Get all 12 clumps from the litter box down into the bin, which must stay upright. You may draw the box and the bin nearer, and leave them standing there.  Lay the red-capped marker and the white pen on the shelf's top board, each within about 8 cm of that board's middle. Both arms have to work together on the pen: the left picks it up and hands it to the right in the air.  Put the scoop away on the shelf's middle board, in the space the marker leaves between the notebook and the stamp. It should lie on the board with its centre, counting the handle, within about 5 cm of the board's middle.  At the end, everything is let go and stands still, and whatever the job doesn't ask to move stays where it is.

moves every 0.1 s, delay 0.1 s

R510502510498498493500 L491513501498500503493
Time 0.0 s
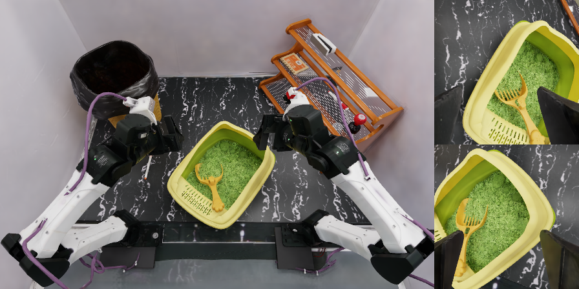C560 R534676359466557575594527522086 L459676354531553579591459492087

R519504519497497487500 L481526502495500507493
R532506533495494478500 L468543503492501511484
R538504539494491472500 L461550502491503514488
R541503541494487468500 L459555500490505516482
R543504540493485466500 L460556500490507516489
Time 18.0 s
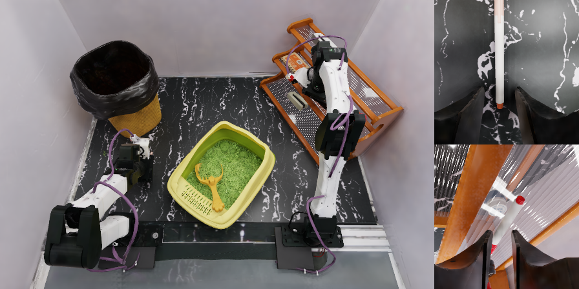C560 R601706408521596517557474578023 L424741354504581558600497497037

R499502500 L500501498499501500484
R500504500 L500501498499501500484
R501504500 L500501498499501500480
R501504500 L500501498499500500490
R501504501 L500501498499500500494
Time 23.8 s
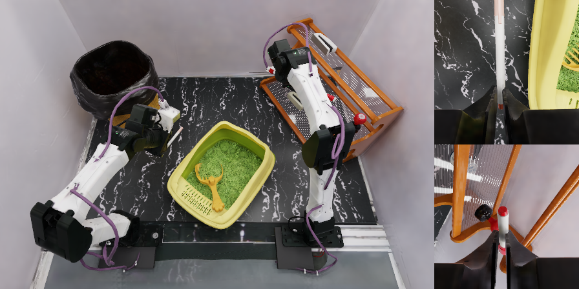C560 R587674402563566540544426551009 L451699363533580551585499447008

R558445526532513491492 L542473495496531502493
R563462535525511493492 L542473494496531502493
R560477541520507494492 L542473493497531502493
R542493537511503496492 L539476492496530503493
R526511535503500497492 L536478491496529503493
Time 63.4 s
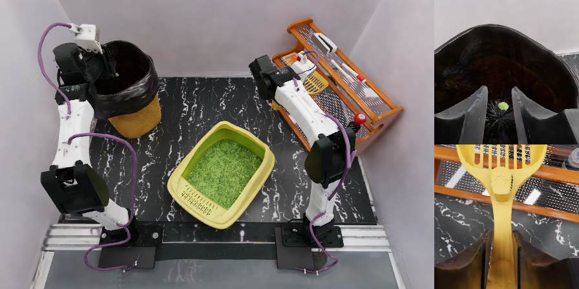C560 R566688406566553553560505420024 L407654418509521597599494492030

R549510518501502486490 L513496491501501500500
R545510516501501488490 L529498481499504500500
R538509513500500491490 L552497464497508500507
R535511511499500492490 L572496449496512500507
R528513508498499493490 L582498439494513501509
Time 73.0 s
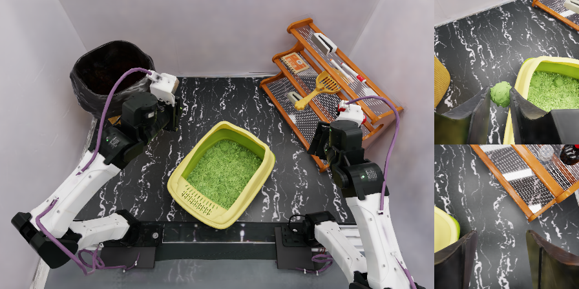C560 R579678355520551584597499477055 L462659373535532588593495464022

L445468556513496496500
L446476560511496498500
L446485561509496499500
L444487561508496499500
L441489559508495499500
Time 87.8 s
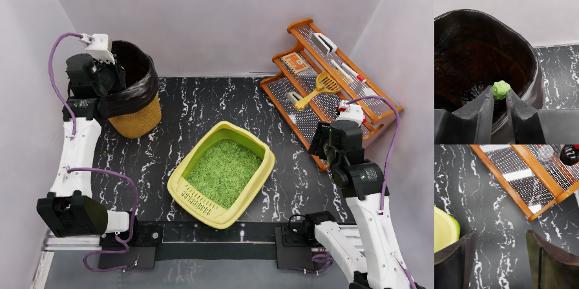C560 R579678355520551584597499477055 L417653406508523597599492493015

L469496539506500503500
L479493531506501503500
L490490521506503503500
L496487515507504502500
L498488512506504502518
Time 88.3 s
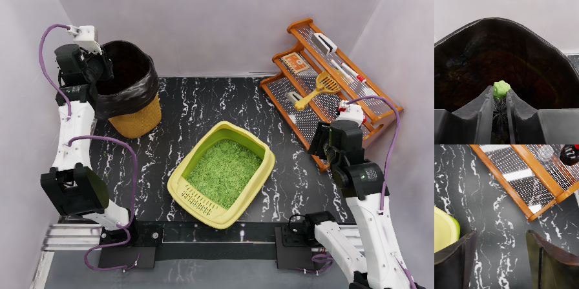C560 R579678355520551584597499477055 L406656416504524597600492498015

L500491511505503502518
L500491511505503502514
L499492511505503502500
L499494510504503502500
L499496507503502501500
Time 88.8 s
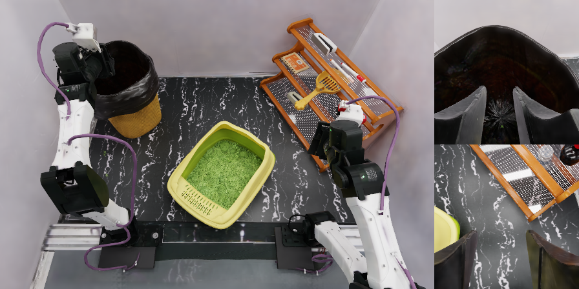C560 R579678355520551584597499477055 L406654417506520598600493496032

L499498503
hold
hold
hold
hold
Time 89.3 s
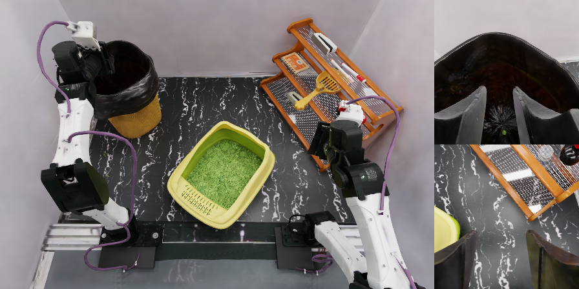C560 R579678355520551584597499477055 L406653419507518598600494494032

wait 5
L515500488498502500500
L530499477498504500500
L552498459496508500506
L569497442495511501506
L577498434494512501508
L574505432492511501500
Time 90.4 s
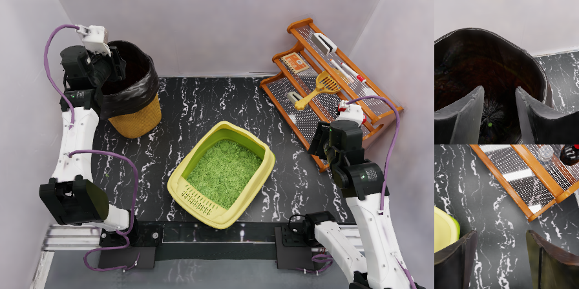C560 R579678355520551584597499477055 L420649409517518597599495484038

L568524435487509503505
L564541439482508504500
L559560442477506507500
L553570444474505509500
L548576444473503511500
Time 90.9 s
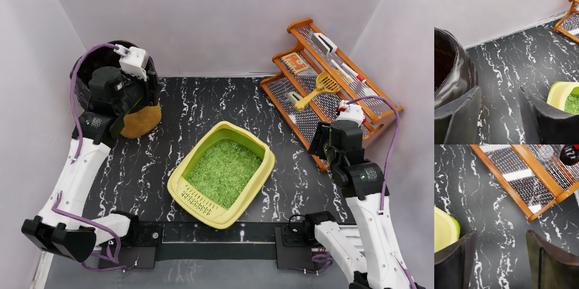C560 R579678355520551584597499477055 L450651385535526590593497464043

L545577444474502512500
L543575443475502512500
L542573443476502513500
L541571444477501513500
L543574446476501514500
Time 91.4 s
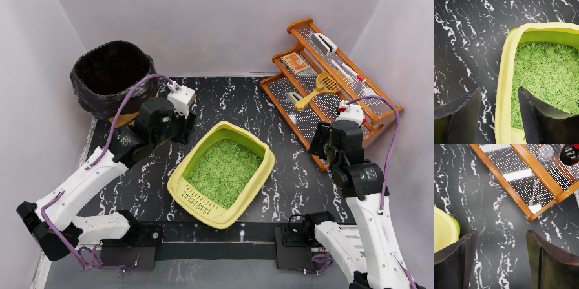C560 R579678355520551584597499477055 L474672362543553573587498450043

L542576445477501515500
L541574445478501516500
L534565450481501514500
L529556456483500513500
L517539469488498509500
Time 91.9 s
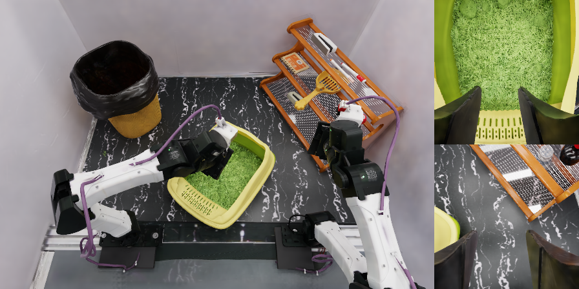C560 R579678355520551584597499477055 L494695342540576552581497441043

L512526477491498506500
L505512485495498503500
L501505490497498502500
L498503492498498502500
L498504493498499503500
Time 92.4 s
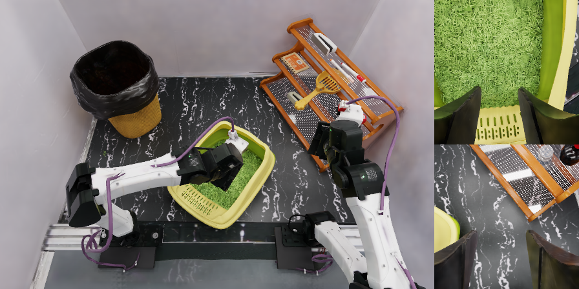C560 R579678355520551584597499477055 L499703336536581545581497441043

L497504494498499503500
L497504494498499503500
L497504494499499503500
L497504496499499503500
L497502499
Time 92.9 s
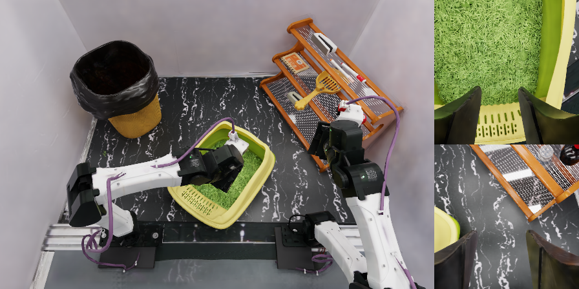C560 R579678355520551584597499477055 L499703335536582545581496442043

L498501502
L498499502
L499499503
L499499503
L500499503
L500499502
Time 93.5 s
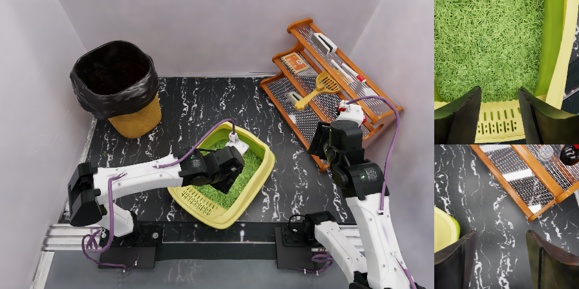C560 R579678355520551584597499477055 L498704334534583544581498442043

L500499502
hold
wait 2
L500511500496501503500
L500522500492501506500
L500537499486501511500
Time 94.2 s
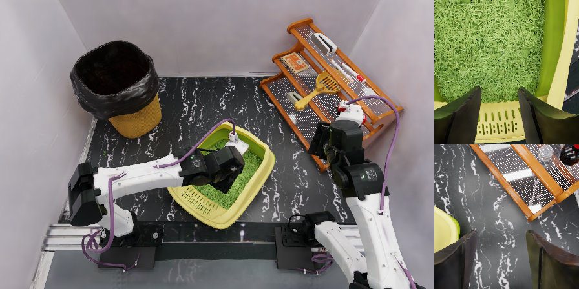C560 R579678355520551584597499477055 L498704334533584544582498442043

L498548497481502514500
L497552494478503515500
L496552491477503515500
L496551490478504513500
L496550489479504512500
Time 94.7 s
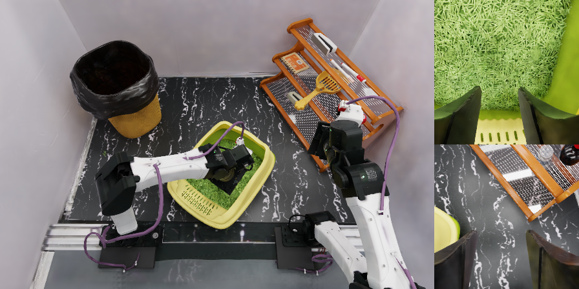C560 R579678355520551584597499477055 L498720335517594530583502444043

L494545489484504508500
L495538490489504504500
L496527491493504500500
L496524492495503499500
L494519493495503500500
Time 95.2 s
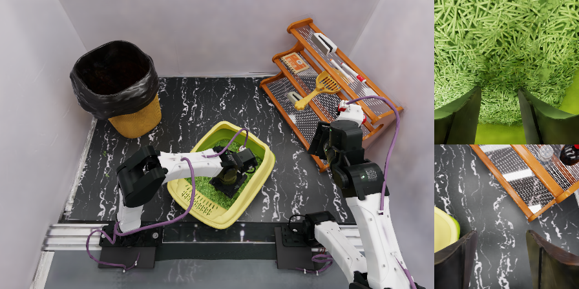C560 R579678355520551584597499477055 L498735334508598516582503443043

L493515493495502501500
L493512493495502501500
L491510493495502502500
L490510492495502502494
L490510492495502503494
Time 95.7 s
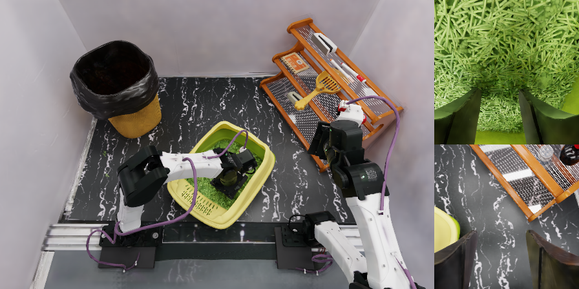C560 R579678355520551584597499477055 L499737335510598516582501442043

L491509492496502502488
L495505495497501501491
L496504496498501501494
L494503497
L494503497
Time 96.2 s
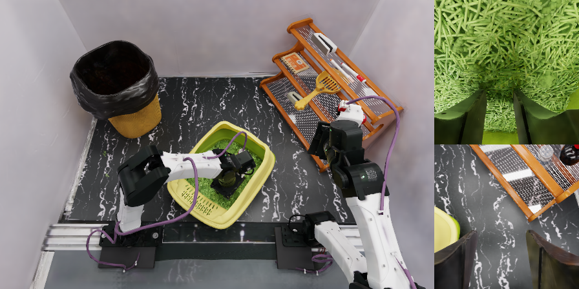C560 R579678355520551584597499477055 L498739333510599513581500441030

L494503497
L495503497499500502494
L494503497499500502494
L495503497499500502488
L495503497500500502488
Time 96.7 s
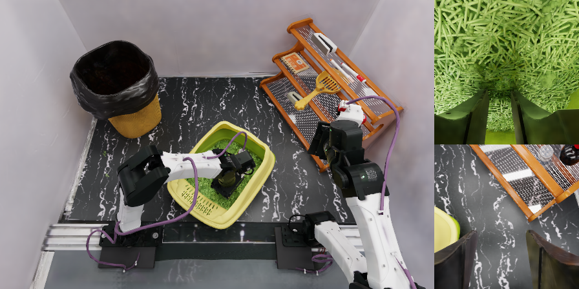C560 R579678355520551584597499477055 L498739333510599512580500441024

L495502498500499502488
L495502498500499502491
L497490498499499502492
L497478498500500502495
L498470499500500502495
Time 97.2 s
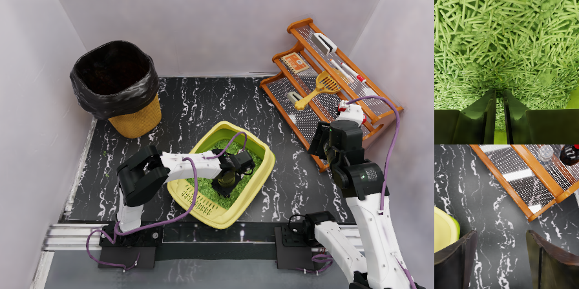C560 R579678355520551584597499477055 L497739333509599511580499440009

L503462501501500500495
L510463505503500497495
L512469506503500495504
L509475505503499496500
L510477505503500495500
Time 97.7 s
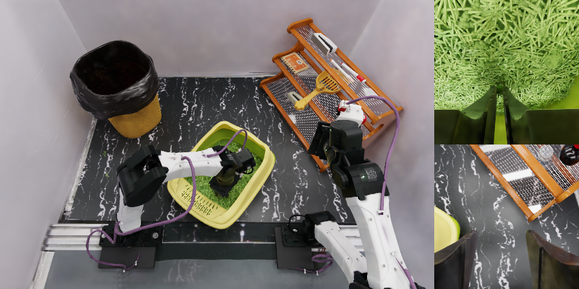C560 R579678355520551584597499477055 L495735332503600508580503440009

L512477506504500494500
L513477506504500493500
L513479506504500494500
L509484504503499495500
L504492502502499498500
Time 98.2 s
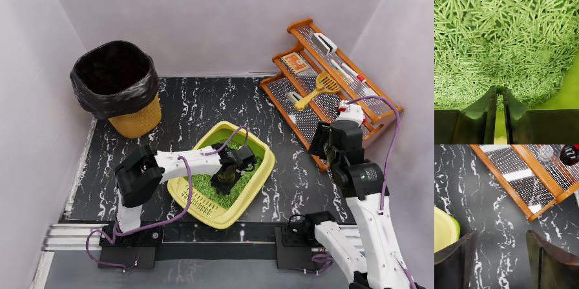C560 R579678355520551584597499477055 L497731333507599510580501440009

hold
L498503500
L498503501
L499503501
L499503500
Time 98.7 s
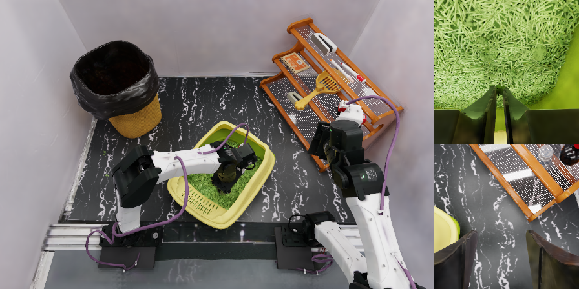C560 R579678355520551584597499477055 L497729333509599511580500440009

L499503500
L499503500
L499503500
L499503500
L499502499
L500489500505500496500
L500475499510500492500
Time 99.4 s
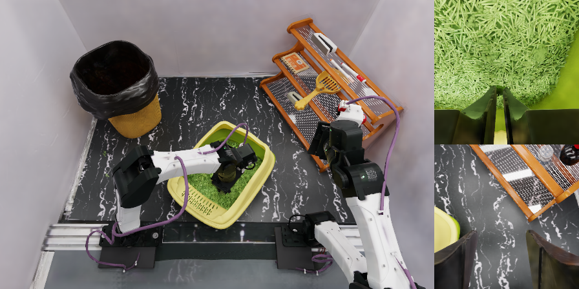C560 R579678355520551584597499477055 L497729333508599512581500441009

L500448501520499484500
L502424503528499476500
L497411513533498473500
L490411523534495473500
L477422536532493478500
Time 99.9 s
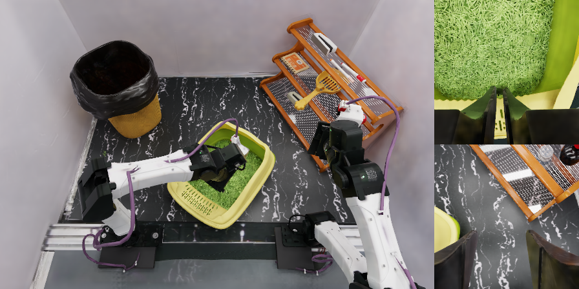C560 R579678355520551584597499477055 L495707334529589536581497441009

L468432543529492483500
L462435548528493486500
L459433552528493487500
L459431551528495487500
L461429549529496487500
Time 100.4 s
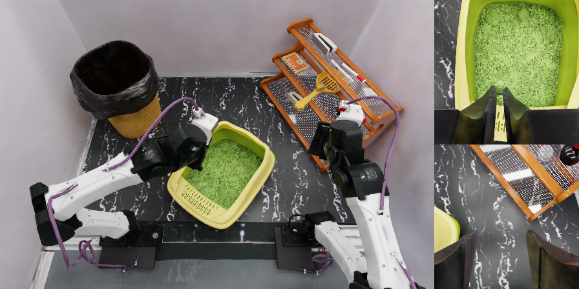C560 R579678355520551584597499477055 L481681348541563565587494451009

L461431550528497488500
L463432549527498488500
L460438552525498490500
L459441555524499491500
L456447557522499493500
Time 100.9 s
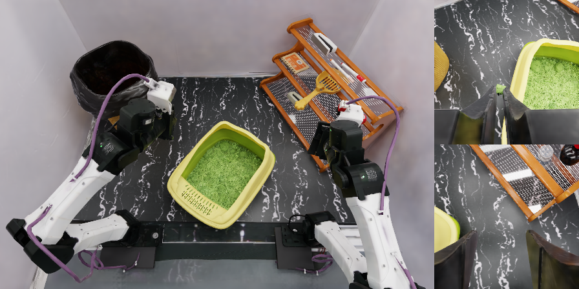C560 R579678355520551584597499477055 L462664365536541584593495463009

L456451559521499494500
L457459562518500496500
L456466564516500498500
L453470564515499500500
L451471563515498501500
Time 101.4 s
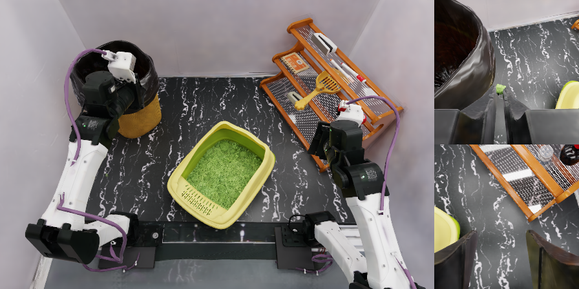C560 R579678355520551584597499477055 L435656390522529593598491480009

L449474560514497502500
L446478559513495503500
L451482551511496503500
L456485545510496504500
L470484534510499504500
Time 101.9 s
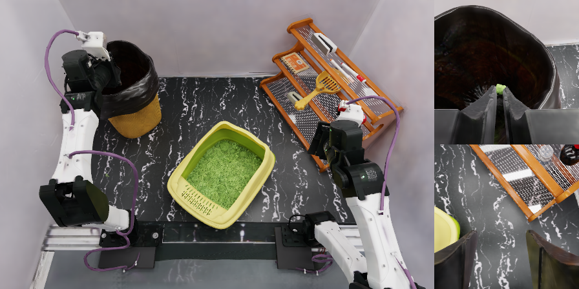C560 R579678355520551584597499477055 L414657409509526596599490493009

L479481526510500505500
L490478517510502505500
L496475512510503505500
L499476509510504504500
L499478508509504504500
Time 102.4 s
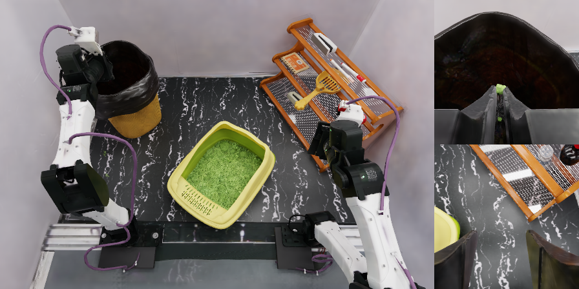C560 R579678355520551584597499477055 L406659416504526596600491498009

L499480508509504504500
L499480508509504504500
L500482507508503504500
L501487505506502503500
L501493503503501502500
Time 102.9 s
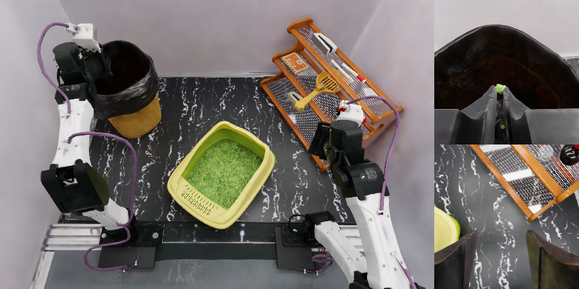C560 R579678355520551584597499477055 L405655418506521598600493496009

L501498502
hold
L500502500
L501502499
L500502499
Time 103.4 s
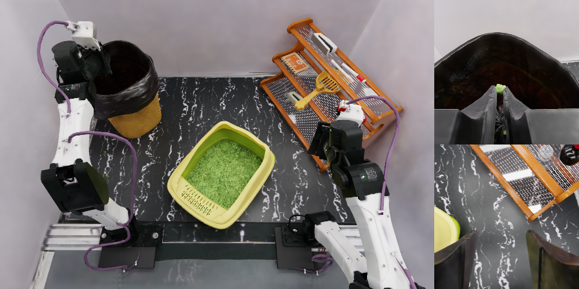C560 R579678355520551584597499477055 L405652419507518598600495494009

L500502499
L501502499
L501502499
L500502499
L499502499
L499502499499500499516
L500502499499500499516
L500501499499500499513
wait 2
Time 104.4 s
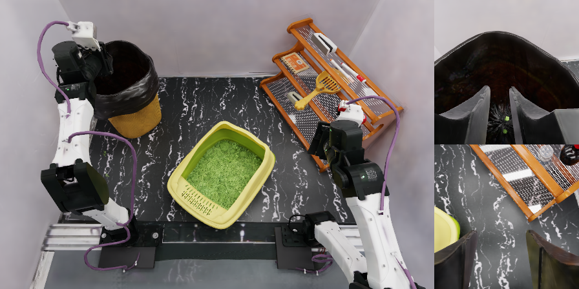C560 R579678355520551584597499477055 L405653419507519598600495494024

hold
hold
L514499489500499500505
L528498477499498500505
L546497458498496499511
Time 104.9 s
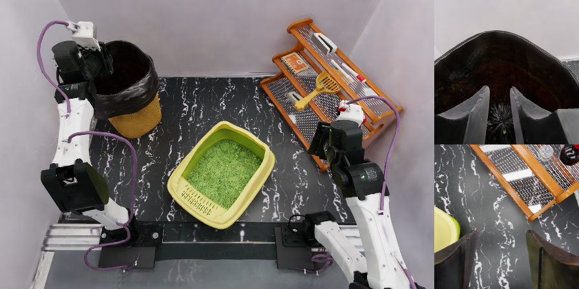C560 R579678355520551584597499477055 L406653418506519598600495495027

L563494441497495499508
L566493432496492498513
L560498431494489498508
L552519434489486498509
L546539438483484499500
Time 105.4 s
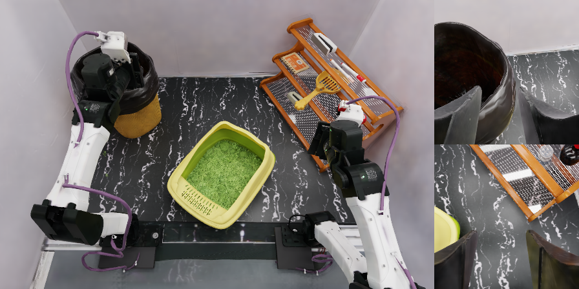C560 R579678355520551584597499477055 L435646397510519598599494491044

L540559441477483500500
L535568443475482501500
L530573443474482502500
L529575443475482503500
L530576444475483504500
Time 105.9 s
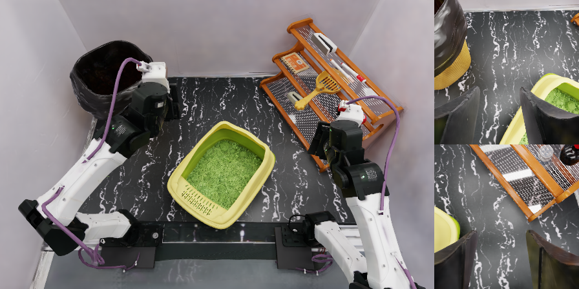C560 R579678355520551584597499477055 L457658375506538592599490497047

L531574444475483504500
L531567444477483503500
L532559444480483502500
L531555444481484501500
L531554444482485501500
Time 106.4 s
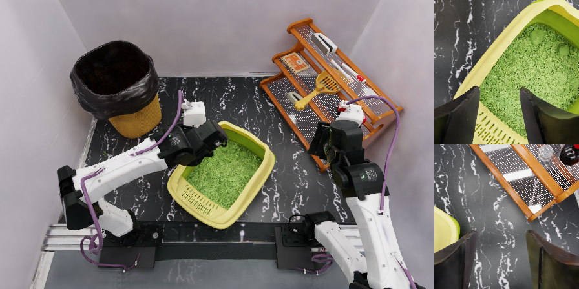C560 R579678355520551584597499477055 L480686350497568573599495509047

L527548450483487501500
L525542454484489501500
L516530465488491501500
L509521474491493501500
L499512484495495502500
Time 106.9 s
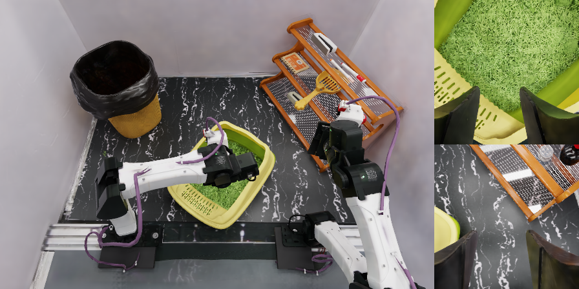C560 R579678355520551584597499477055 L494702333491581558598496520047

L494506491497496503500
L491503494499498504500
L490503495499499505500
L490503496500500506500
L489503496500500506500
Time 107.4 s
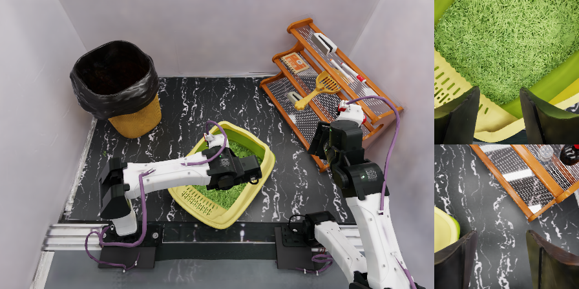C560 R579678355520551584597499477055 L496703331492583555597494524047

L490503497500500505500
L493503498500500504500
L495502500501500503500
L496502501
L498502501
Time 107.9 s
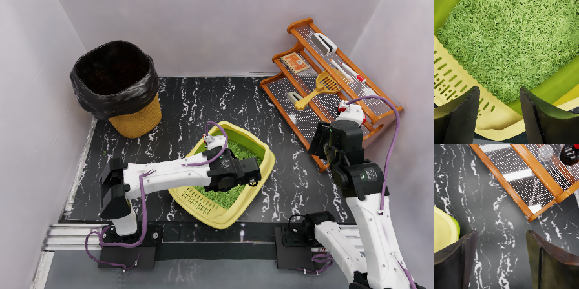C560 R579678355520551584597499477055 L494703329489583554597498524047

L498502502
L498502502
L498502502
L499501502
hold
hold
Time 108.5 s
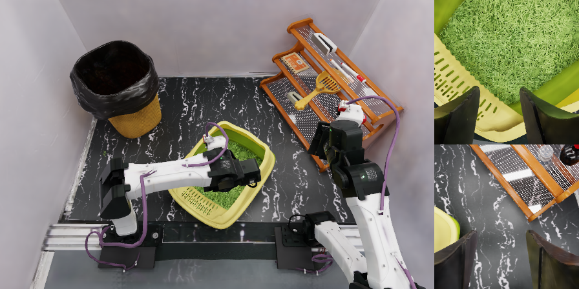C560 R579678355520551584597499477055 L493704329487583555597499524047

hold
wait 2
L504508501495495498500
L507516501491491496500
L512524501486486494500
L516528500483483491500
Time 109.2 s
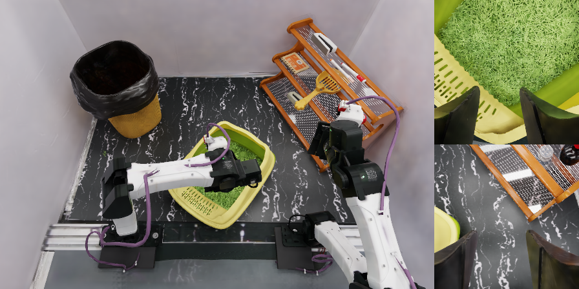C560 R579678355520551584597499477055 L494706329485583553596500527047

L520529499481480488500
L523527498480480486500
L525526496479479485500
L526526496479479486500
L527526496479479485500
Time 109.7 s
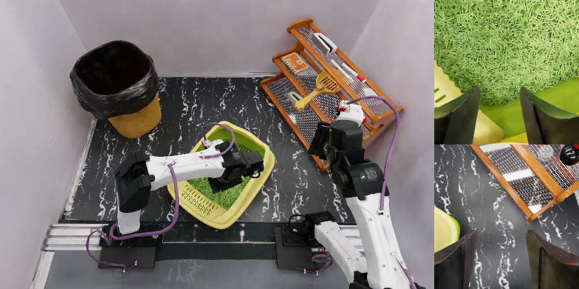C560 R579678355520551584597499477055 L498717330482592536589500545047

L528525496479479485500
L529526496480479485500
L528529495480479485500
L525532492484485488500
L520534489487490491500
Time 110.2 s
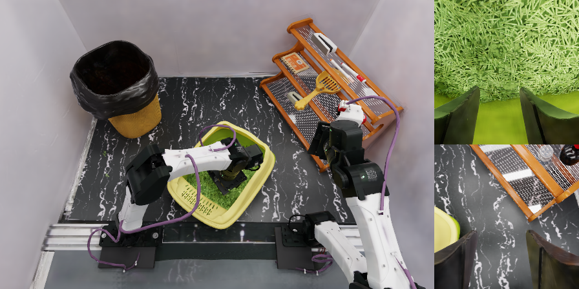C560 R579678355520551584597499477055 L506729330487599511575503566047

L517527490491494493500
L515520492494496493500
L512509495495497494500
L510503496496497494500
L508501496496498496494
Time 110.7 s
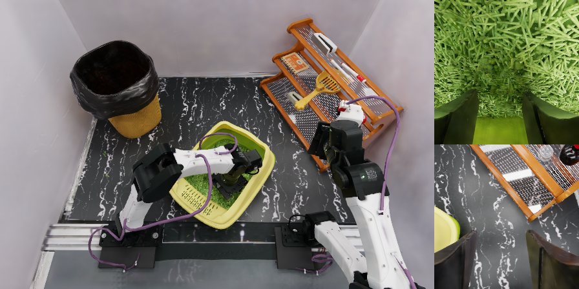C560 R579678355520551584597499477055 L509738328490599505571504570047

L507500496495498496494
L505500495495498497491
L504500495495498497494
L503500495496499498500
L502500497497499498500
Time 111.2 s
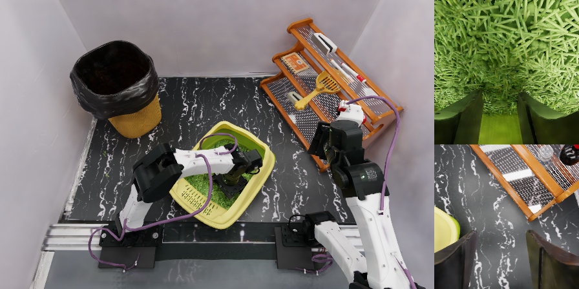C560 R579678355520551584597499477055 L511738327493600503571503571036

L501500498
hold
L500500500500500500494
L499500501500500501494
L499500501500500501488
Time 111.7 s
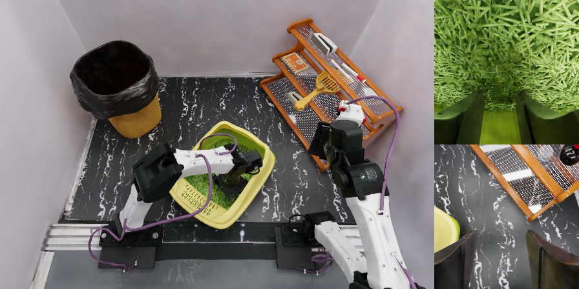C560 R579678355520551584597499477055 L512738326494600501570504571033

L499500501501500501488
L497488503501500501488
L495476505500500501488
L494469507500500501494
L495464508501500500494
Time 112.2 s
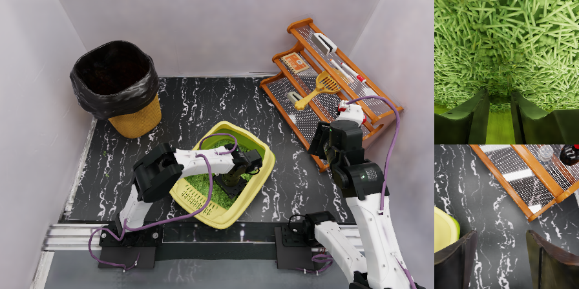C560 R579678355520551584597499477055 L511738326493600500570505571024

L498469507502500498494
L498475504502501498504
L500477504502502497500
L502478504503502496500
L503478505503502496500
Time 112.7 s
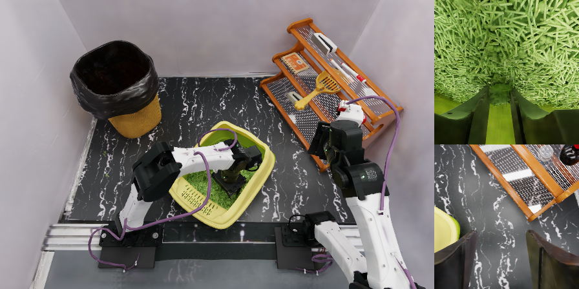C560 R579678355520551584597499477055 L509735327490599498569508572024

L503478505503502496500
L503479505503501496500
L502486504502501497500
L499495502
L499502501
